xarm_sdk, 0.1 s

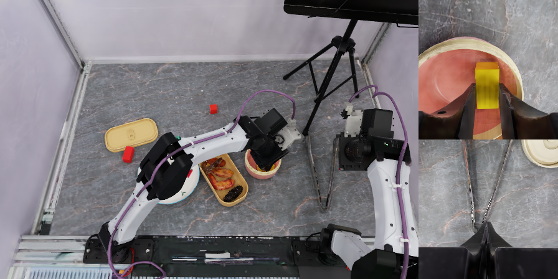R 216 -335 157, 47 0 -88, 0 -100 0, 0. L 268 -145 38, 7 -47 -88, -91 -39 13, 24. Camera -169 7 969, 49 3 -87, 1 -100 -3
right.set_servo_cartesian([215.5, -335.5, 156.7, 179.8, -28.1, 0.1])
right.set_gripper_position(0)
left.set_servo_cartesian([267.9, -145.5, 37.9, 171.5, -27.2, -63.1])
left.set_gripper_position(247)

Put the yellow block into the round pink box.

right.set_servo_cartesian([215.5, -335.5, 156.9, 179.7, -28.1, 0.1])
left.set_servo_cartesian([267.8, -145.5, 37.9, 171.5, -27.3, -63.2])
left.set_gripper_position(400)
